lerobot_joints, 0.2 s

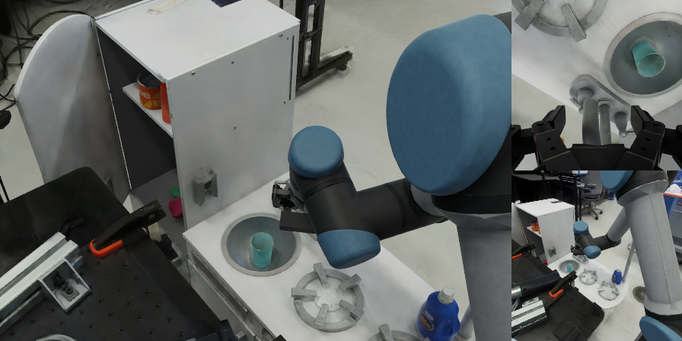R joints -195 -52 115 -175 -102 -154, 623 -82 131, 30 -29 -91, 69 72 0, 68. Camera 118 403 914, 58 -41 -70, -58 -81 0
{"j1.pos": -195.1, "j2.pos": -52.4, "j3.pos": 115.1, "j4.pos": -174.8, "j5.pos": -101.9, "j6.pos": -153.6, "grip.pos": 80}

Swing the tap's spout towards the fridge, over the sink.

{"j1.pos": -194.9, "j2.pos": -50.8, "j3.pos": 113.3, "j4.pos": -174.4, "j5.pos": -102.3, "j6.pos": -152.6, "grip.pos": 80}
